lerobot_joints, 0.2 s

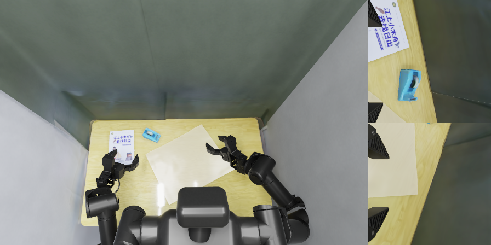R joints 3 -43 14 -134 -61 52 -17, 437 -110 73, 63 47 -62, 52 -85 -12, 78. L joints 30 17 38 -149 14 63 -37, 373 347 119, 78 -21 -59, -27 -96 -1, 108. Camera 44 33 1278, 39 1 -92, -2 -100 -2
{"right_j1.pos": 2.6, "right_j2.pos": -43.4, "right_j3.pos": 13.8, "right_j4.pos": -133.8, "right_j5.pos": -60.6, "right_j6.pos": 52.0, "right_j7.pos": -17.0, "right_grip.pos": 73, "left_j1.pos": 29.6, "left_j2.pos": 17.3, "left_j3.pos": 38.2, "left_j4.pos": -149.1, "left_j5.pos": 14.3, "left_j6.pos": 63.0, "left_j7.pos": -37.5, "left_grip.pos": 100}

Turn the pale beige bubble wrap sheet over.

{"right_j1.pos": 8.5, "right_j2.pos": -46.3, "right_j3.pos": 8.6, "right_j4.pos": -138.2, "right_j5.pos": -60.5, "right_j6.pos": 52.5, "right_j7.pos": -18.5, "right_grip.pos": 72, "left_j1.pos": 29.6, "left_j2.pos": 17.3, "left_j3.pos": 38.2, "left_j4.pos": -149.1, "left_j5.pos": 14.3, "left_j6.pos": 63.0, "left_j7.pos": -37.5, "left_grip.pos": 100}
